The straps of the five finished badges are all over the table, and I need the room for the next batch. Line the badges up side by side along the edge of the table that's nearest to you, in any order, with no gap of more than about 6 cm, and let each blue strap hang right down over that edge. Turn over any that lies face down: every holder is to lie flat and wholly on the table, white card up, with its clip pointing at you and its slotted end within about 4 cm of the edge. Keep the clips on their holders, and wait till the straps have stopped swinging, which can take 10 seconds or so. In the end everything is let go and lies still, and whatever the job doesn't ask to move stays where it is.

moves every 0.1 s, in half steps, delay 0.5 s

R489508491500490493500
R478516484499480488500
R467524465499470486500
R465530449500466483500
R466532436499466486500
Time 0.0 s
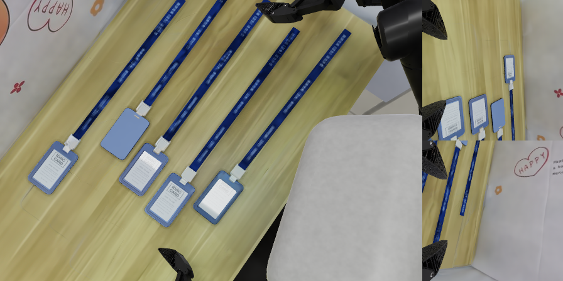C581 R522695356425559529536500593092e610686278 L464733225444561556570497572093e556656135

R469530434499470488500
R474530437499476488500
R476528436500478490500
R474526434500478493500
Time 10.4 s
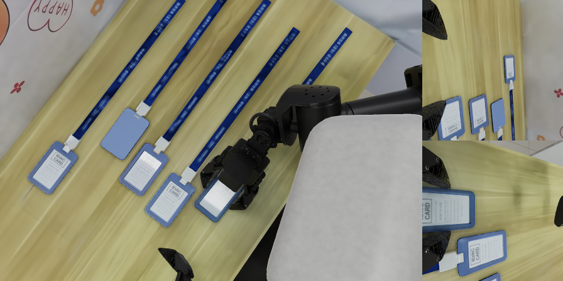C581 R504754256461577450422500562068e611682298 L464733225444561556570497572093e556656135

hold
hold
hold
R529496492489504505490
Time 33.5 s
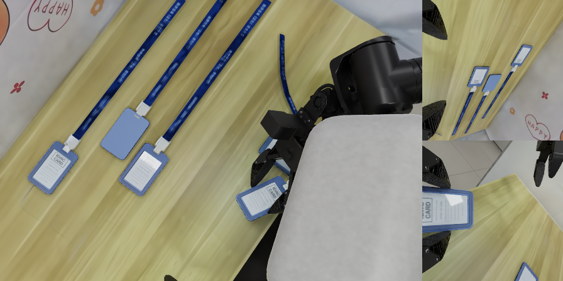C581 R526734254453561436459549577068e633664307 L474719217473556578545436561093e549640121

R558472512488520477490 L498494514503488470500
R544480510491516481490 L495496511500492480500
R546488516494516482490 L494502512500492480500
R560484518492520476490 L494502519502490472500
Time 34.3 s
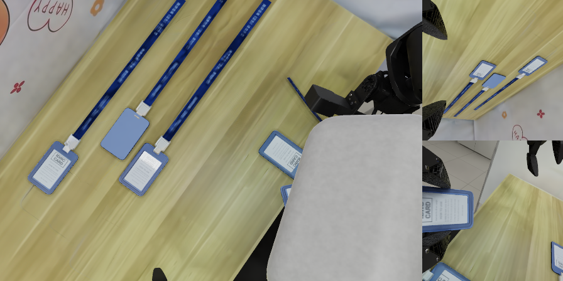C581 R548723257454563437494569573068e650647294 L475714222483560578509422562093e539643118

R550500528501518482490e516454468 L490512517499492478500
R559500534503522478490e515448459 L489512525499490471500
R551502529504518482490 L490510520497492480500
R533518538513518488490 L489514525496492478500
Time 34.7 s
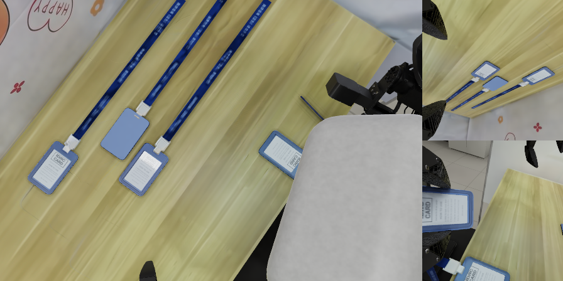C581 R558721260455566440513572569068e654640287 L474715225489562577490422562093e532645117

R522534551522522489490 L488520531495488469500
R517526537517516493490 L489514525497492480500
R504530532518512497490 L493516528496492481500
R491544541524512499490 L491522531494488475500
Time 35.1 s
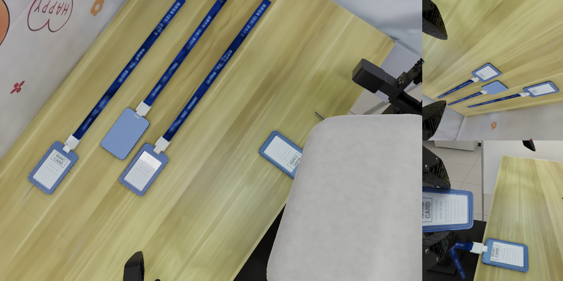C581 R567720265456571445529569566068e657633280 L472717228495564576474425561093e525649117

R491540531520510500490e497502482 L491516531495492479500
R484538532521508502490e498502484 L492522536493492478500
R482546540528510502490 L487530544490488473500
R484532526521508502490 L492522536493490480500
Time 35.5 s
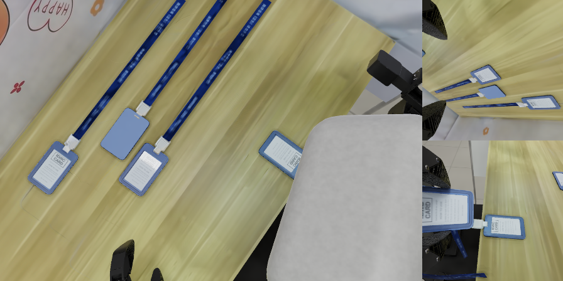C581 R571725273455579459542559569068e657628271 L469719233500567574459432561093e517653119

R482530523521508502490 L489524543491492481500
R477536539530508503490 L488538551487490475500
R481528521518506501490e496512498 L488524548491492481500
R481526519518506501490e497514502 L488524548490494483500
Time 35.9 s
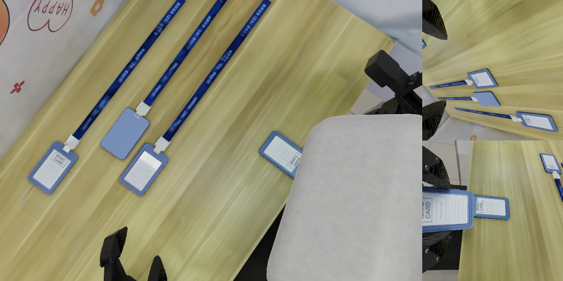C581 R569733282452585476546547575068e657629267 L468724238506570571443444560093e510659124

R476530532527506503490 L486534552483494480500
R481528521521506502490 L486528552485494483500
R481526521521508502490 L486528555484496485500
R478524528524508502490 L486532552478496484500
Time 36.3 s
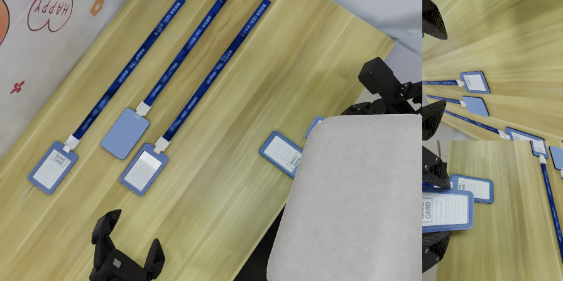C581 R564740291449586498550531580068e655632261 L465731247513575565430461559093e502669134

R480524520521506502490e492526503 L487526554481496487500
R483524517518504501490e494526512 L491520546485498489500
R487526512516502501490 L494516536486498491500
R488522511513504501490 L494512529488498494500
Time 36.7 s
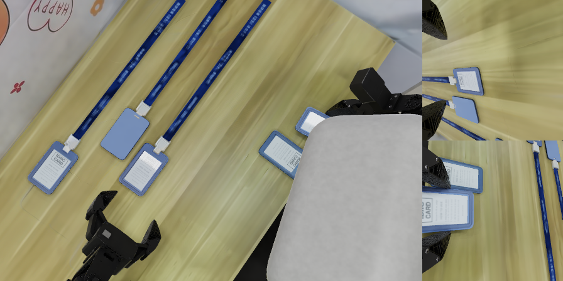C581 R559745298448584515553518583068e654636260 L462737256520580557423477559093e495677147

R491518509510504500490 L496510525489500495500e459490532
R493514508510502500490e497516512 L496510518492500496500e458486524
R498510504e503508520 L493506508
R500512497 L498504501
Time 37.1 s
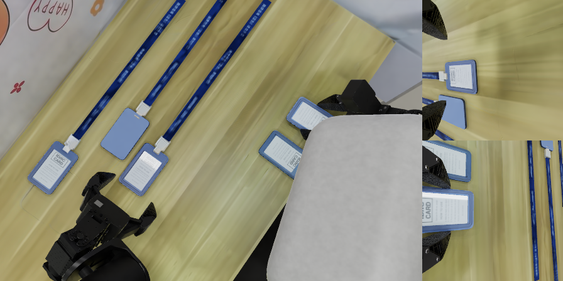C581 R555749303448580530557506582068e652641260 L460743264527584546420493559093e488682162

R502512499
R502514499 Le481488494
R500512500 Le478486494
R502512499e499506513 L498500497
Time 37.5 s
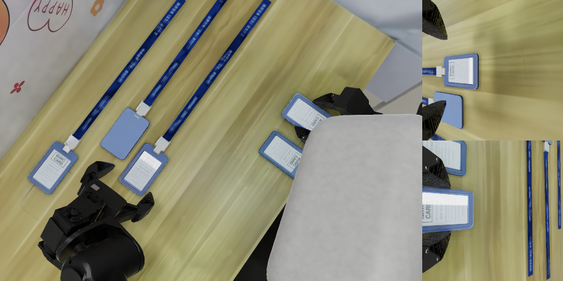C581 R553752305448577537558500581068e650645260 L459745269529586541419499559093e482681169

R502512499e501506514
R502508499500500500515
R502504499500500500515
R503504498500500500513
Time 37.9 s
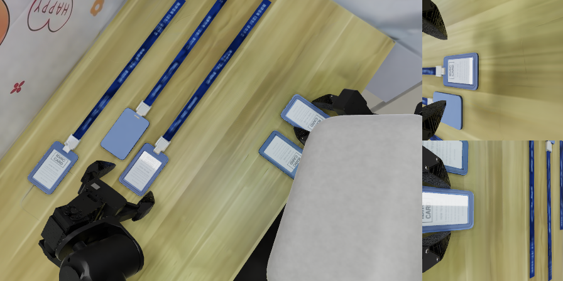C581 R553754305448577537558500581068e650646262 L459745269530586541419500559093e480680168

R503502498500500500506
R503502498
hold
hold
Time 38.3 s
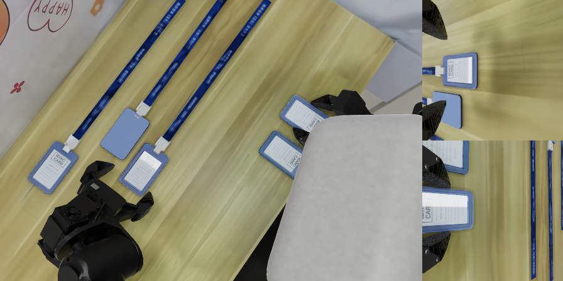C581 R553755305447577537558500581069e650647263 L459745269529586541419500559093e479679168

hold
hold
hold
hold
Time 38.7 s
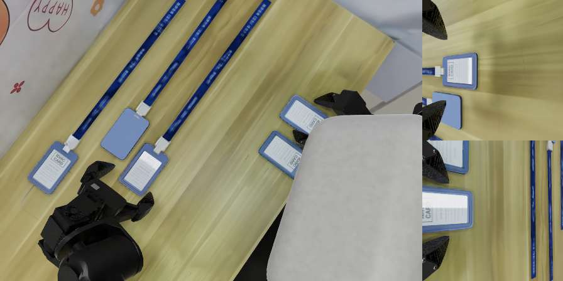C581 R553755305447576537558500581082e650647263 L459745269530586541419500559093e479679168

hold
hold
hold
hold
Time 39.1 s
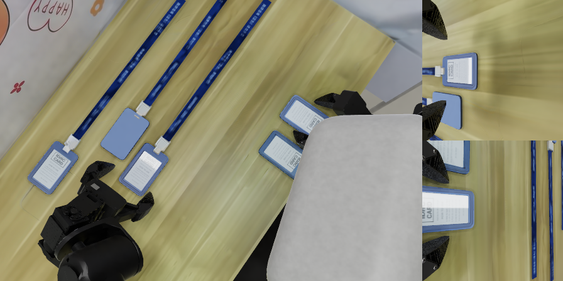C581 R553755305447576537558500581082e650647263 L459745269530586541419500559093e479679168

hold
hold
hold
hold
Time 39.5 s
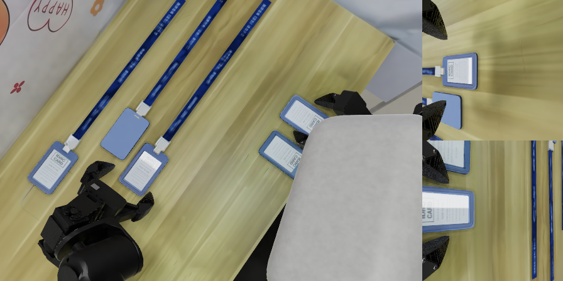C581 R553755305447576537558500581082e650647263 L459745269530586541419500559093e479679168

hold
hold
hold
hold
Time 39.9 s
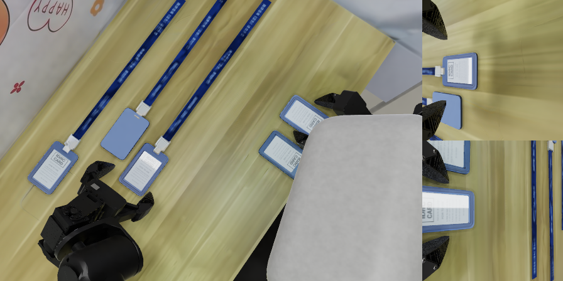C581 R553755305447576537558500581082e650647263 L459745269530586541419500559093e479679168

hold
hold
hold
hold
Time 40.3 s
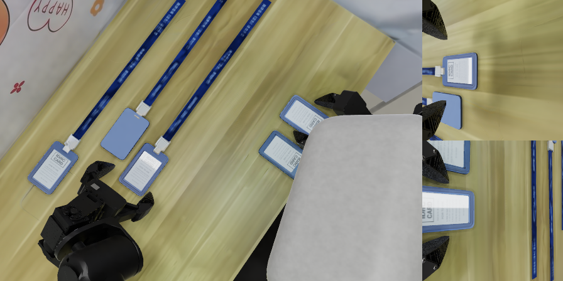C581 R553755305447576537558500581082e650647263 L459745269530586541419500559093e479679168

hold
hold
hold
hold
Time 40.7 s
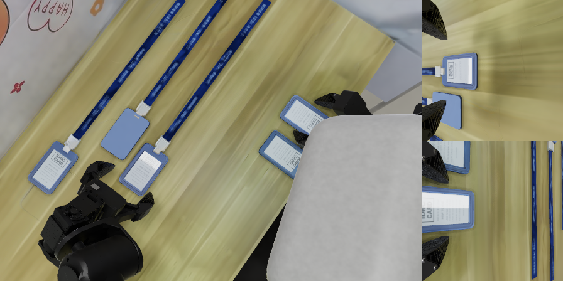C581 R553755305447576537558500581082e650647263 L459745269530586541419500559093e479679168

hold
hold
hold
hold
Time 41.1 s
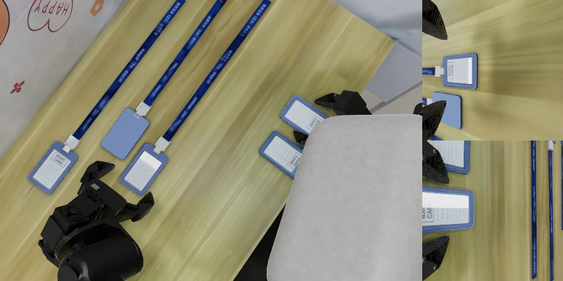C581 R553755305447576537558500581082e650647263 L459745269530586541419500559093e479679168

hold
hold
hold
hold
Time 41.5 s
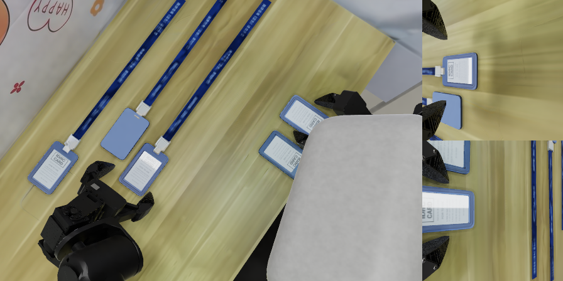C581 R553755305447576537558500581082e650647263 L459745269530586541419500559093e479679168

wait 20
L498530501500498500490
L498560504500496500490
L506550501498496497491
L510534497
L504526499
L503522498500500500494
L504514499500500500494
L504508499499502498488
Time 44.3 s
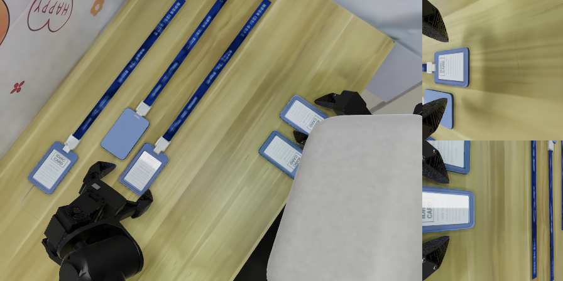C581 R553755305447576537558500581082e650647263 L458751269528587541418499558085e480680169

L504506499499502498491
L503502500500500500481
L504504499500500500485
L505506496499500498488
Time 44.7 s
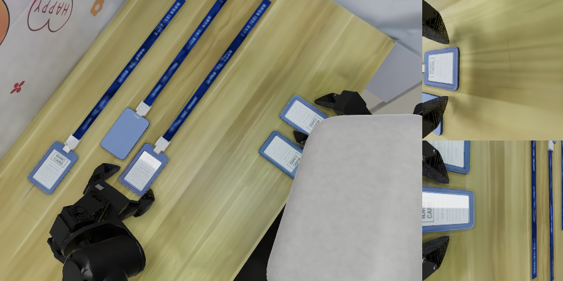C581 R553755305447576537558500581082e650647263 L458755269528587541418499557080e481680170

L505508496499500498490
L505508496499500498490
L505508496497500500490
L505490496
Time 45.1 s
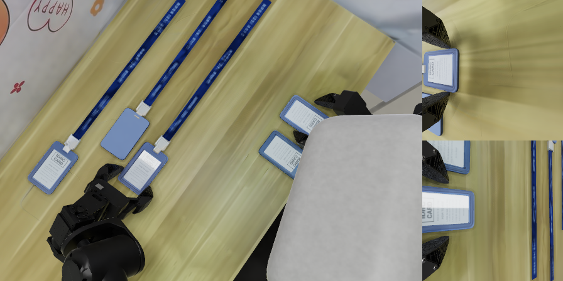C581 R553755305447576537558500581082e650647263 L459755269529586541418500558069e480680170

L505474496
L502448499
L496430501
L494452502
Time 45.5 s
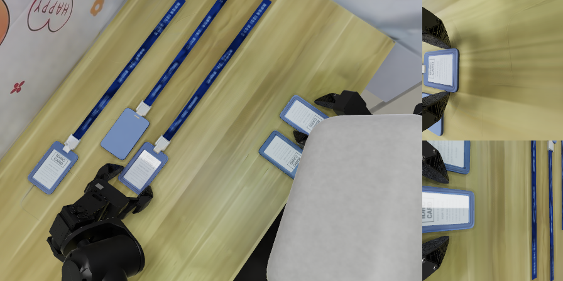C581 R553755305447576537558500581082e650647263 L459755270529586541418499558068e480680170

L494480505
hold
hold
hold
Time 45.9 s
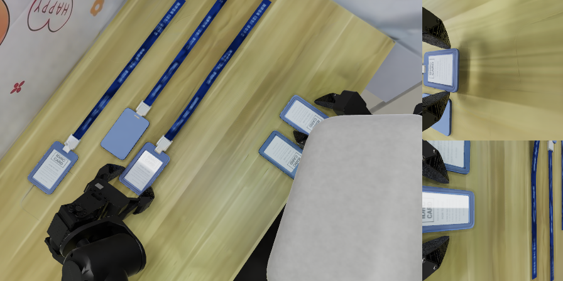C581 R553755305447576537558500581082e650647263 L460749269530587540418502558068e480680169

hold
R494472509501502502500 L528492507504508502490
R489444515502502503500 L556488516507518502490
R490446517 L559492514506518501490
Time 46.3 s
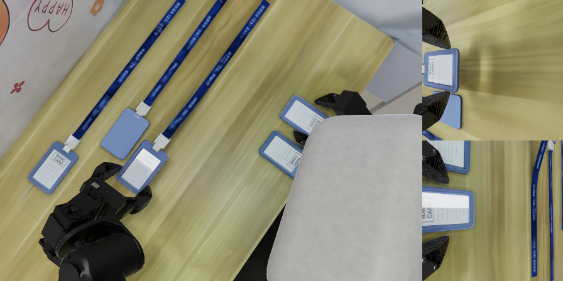C581 R553755305447576537558500581082e650647263 L459745269529587540418501558068e479679169

R487456529504500509500 L559492509504518499490
R479458545508502514500 L567488510506522501490
R473454554509502516500 L577488513506524501490
R482468536505502511500 L552492507503516500490e490494497
R482470536504500509510 L554490505504516499490e489492495
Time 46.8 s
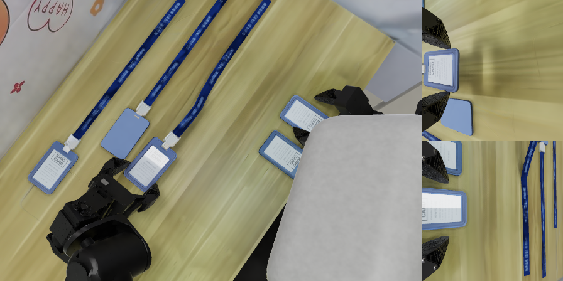C581 R552749307447575538559501581082e651645263 L465743271531586541423498563068e480679168

R478466541504500509510 L561486505507520500490
R473456552508500511508 L578484508509524499490
R482470533506500508500 L552492504504516499490
R492488513 L553490501503516498490
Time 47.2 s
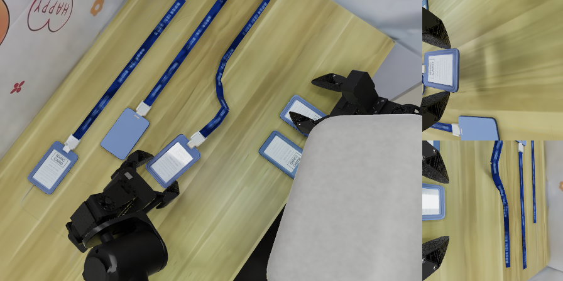C581 R548741314441569542559502581082e652643264 L478741273536585539432495573068e481680168

R497496502 L564486503508520497490
R497496502 L578480505510524497490
R497496502 L553488501505514496490e494496499
L553488498505514496490e493496500
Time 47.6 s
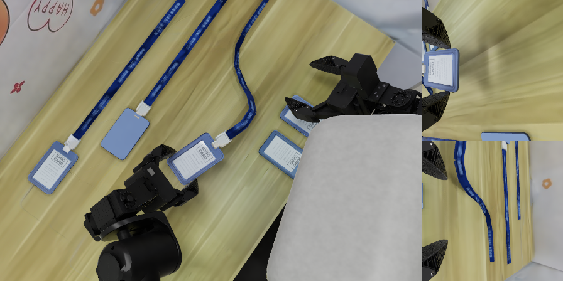C581 R545735322437564544559503581091e652643266 L489739274541583538442492581068e480679167

L559484496508518497490
L576480496508524494490
L552488497504516495490
L553486498505514494490
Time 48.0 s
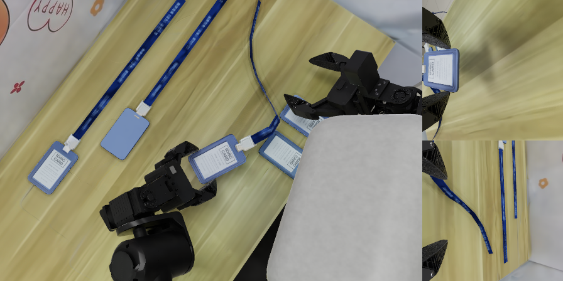C581 R544734323436563544559503581092e652643266 L501736275547581536452489587068e481680167

L563480498508516494490
L579478497509520491490
L555486497505514494490
L554486495504514492490
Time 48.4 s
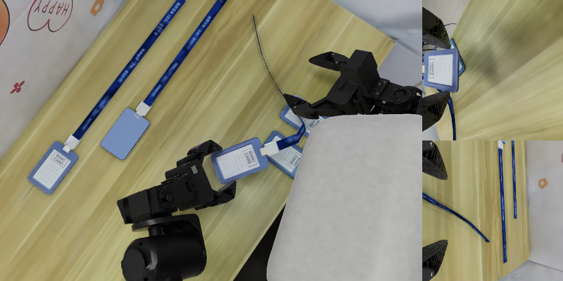C581 R544733323436563544559503581092e652643266 L510733274552578534462486591068e480679167

L567482493506518491490
L580480494507520490490
L554486495504512492490
L554488493504514492490e500502510
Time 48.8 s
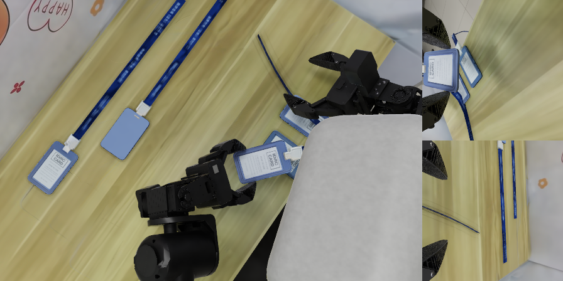C581 R544733323436563544559503581092e652643266 L523730274559575531472483595068e482681168

L566484489506516491490e502504513
L576482489506520488490
L552488494504514492490
L551492492502512493490
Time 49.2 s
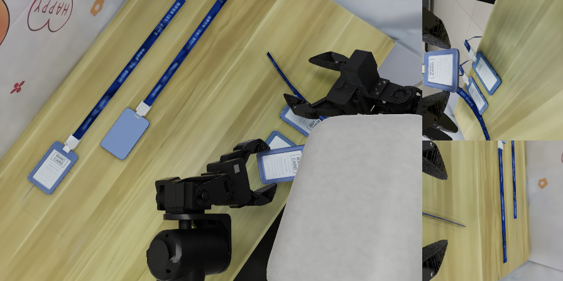C581 R544733323436563544559503581092e652643266 L533727273565571527481481596068e483682170

L562490487503516490490
L576488482505520486490
L551494488503514490490
L547514486500520497490
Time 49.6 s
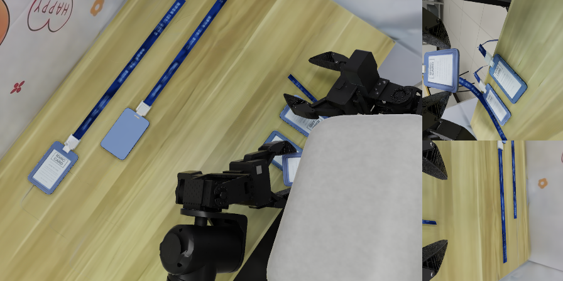C581 R544733323436563544559503581092e652643266 L547724271573565522491478597068e484683172

L555530480501528502490
L542522486501520502490
L501536494503514510490
L471556501506516518490e472490533
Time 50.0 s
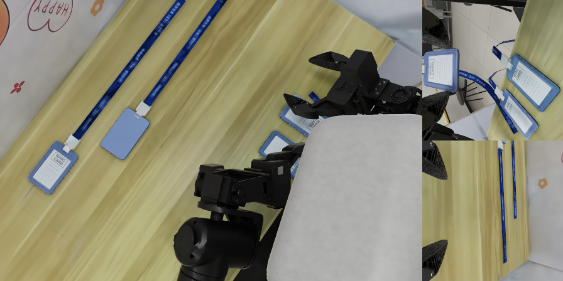C581 R544733323436563544559503581092e652643266 L558722269579560516500475597068e487685176

L468562501504516519490e468486538
L460558502501516519490
L452554503501516519490
L443554507501514519490
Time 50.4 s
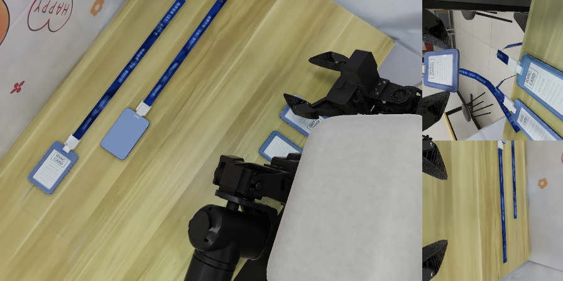C581 R544733323436563544559503581092e652643266 L566725266580560506512475596068e489686180

L462534503501510512490
L458528501498510511490e467478529
L446530500496514515490e460472537
L428536503497514520490
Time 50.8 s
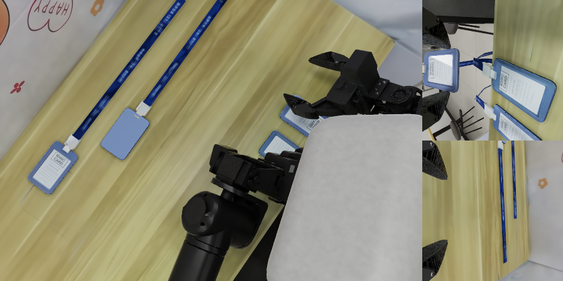C581 R544733323436563544559503581092e652643266 L558737266571570498527474593068e483683187

L457522502498510511490
L453516500495510511490
L439514498491514514490e472470543
L431512501490514517490e468464548
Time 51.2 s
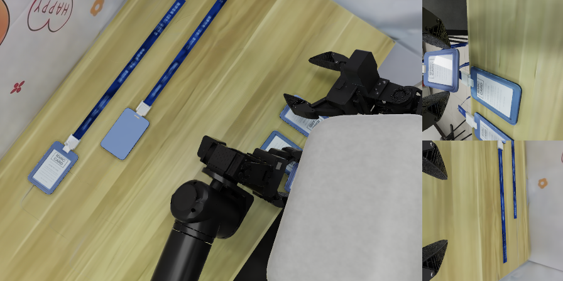C581 R544733323436563544559503581092e652643266 L551744266565576494536477590068e479681192

L453508500494510512490
L464508499493508508490
L466510498491510509490
L467508502494508509490e488476534
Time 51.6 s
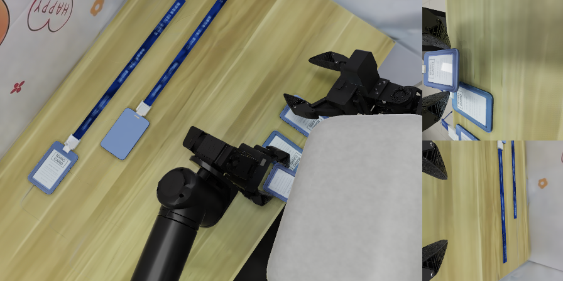C581 R544733323436563544559503581092e652643266 L538749266555582485547484587068e474677198

L476506501495506506490e484474529
L473506497495506506490
L482504499496504505490
L492506499
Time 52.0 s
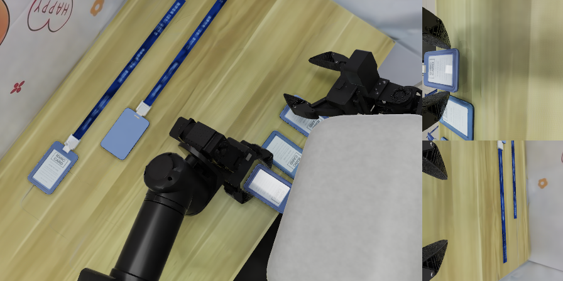C581 R544733323436563544559503581092e652643266 L528751266547585477554493584068e470672205

L497510500
L500512500e498492514
L500512500e498492514
L497512500
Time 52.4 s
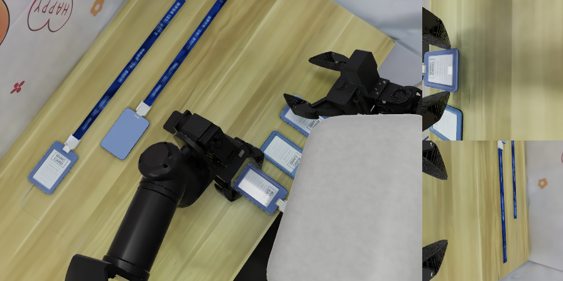C581 R544733323436563544559503581092e652643266 L523752266542586472557499582068e468668210

L499510498
L502504499498502501515
L500502500498502501515
L500502500500500500513
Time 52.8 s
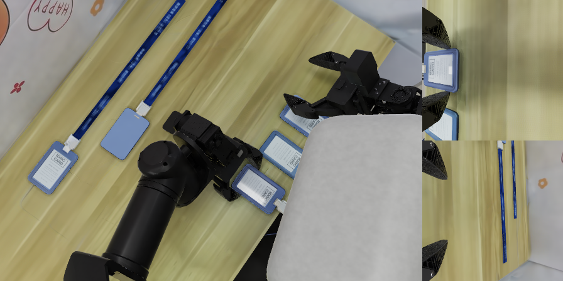C581 R544733323436563544559503581092e652643266 L523754266541587472558499582068e468668211

L499502498500500500506
L499500498
hold
hold
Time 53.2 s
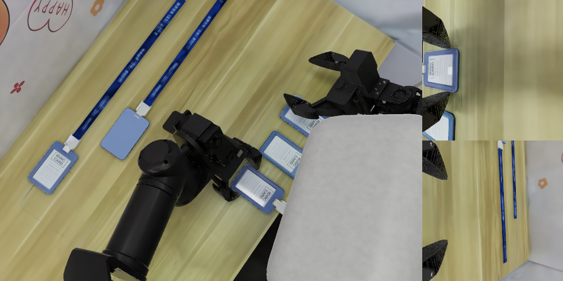C581 R544733323436563544559503581092e652643266 L522755266541587471558500581073e468667212

hold
hold
hold
hold
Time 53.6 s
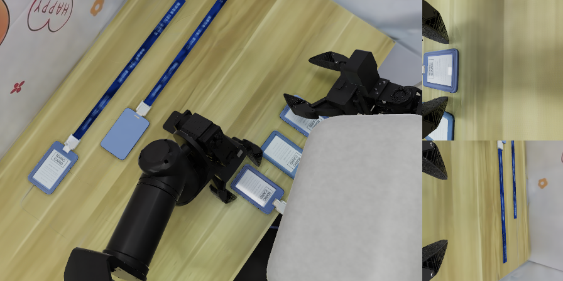C581 R544733323436563544559503581092e652643266 L522756266541587471558500581082e469667212

hold
hold
hold
hold
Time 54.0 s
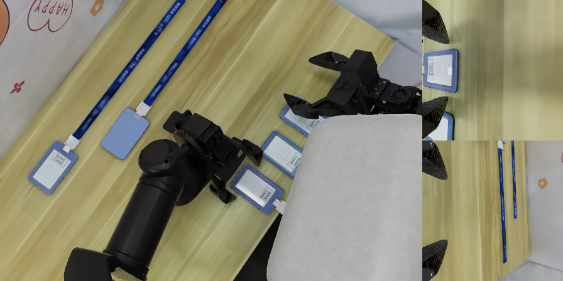C581 R544733323436563544559503581092e652643266 L522756266541587471558500581082e469667212

hold
hold
hold
hold
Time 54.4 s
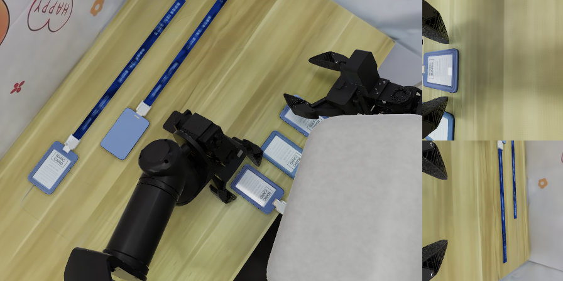C581 R544733323436563544559503581092e652643266 L522756266540587471558500581082e469667212

hold
hold
hold
hold
